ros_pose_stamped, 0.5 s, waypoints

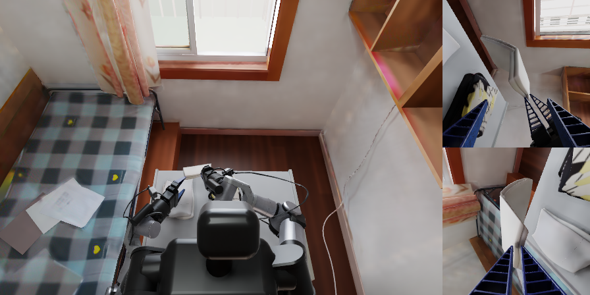R 472 78 248, 66 34 -67, -63 -23 -74, 13. L 423 166 245, 85 -43 -31, 28 -14 95, 87. Camera -118 -3 1355, 56 -1 -83, -1 -100 1
right_pose: {position: {x: 0.4720, y: 0.0780, z: 0.2483}, orientation: {x: -0.759, y: 0.510, z: -0.196, w: 0.355}}
right_gripper: {position: 0.0128}
left_pose: {position: {x: 0.4233, y: 0.1663, z: 0.2455}, orientation: {x: 0.691, y: 0.422, z: 0.306, w: 0.501}}
left_gripper: {position: 0.0871}

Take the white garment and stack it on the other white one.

right_pose: {position: {x: 0.4721, y: 0.0780, z: 0.2484}, orientation: {x: -0.758, y: 0.510, z: -0.197, w: 0.355}}
right_gripper: {position: 0.0000}
left_pose: {position: {x: 0.4957, y: 0.1279, z: 0.2291}, orientation: {x: 0.691, y: 0.423, z: 0.304, w: 0.501}}
left_gripper: {position: 0.0880}
